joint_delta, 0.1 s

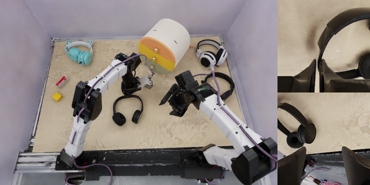R joints 24 77 61 -54 -10 64, 227 -135 133, 21 29 -93, -58 -73 -36, 63. L joints -33 137 119 -78 18 53, 335 55 36, -26 -20 -94, -96 -4 28, 5. Camera -26 -8 898, 40 1 -92, -2 -100 -1

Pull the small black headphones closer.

R500500500500500500501 L493521509495484528495
